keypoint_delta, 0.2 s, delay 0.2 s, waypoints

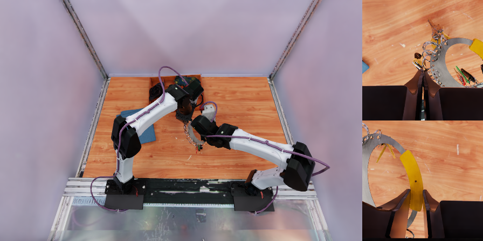R 110 799 405, -6 70 71, 99 -6 14, 18. L 13 776 452, 16 95 26, 93 -5 -37, 2. Camera 944, -1 86 51, 100 1 0

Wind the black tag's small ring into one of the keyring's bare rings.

R501503499518501500483503495 L504503503500499499508500495
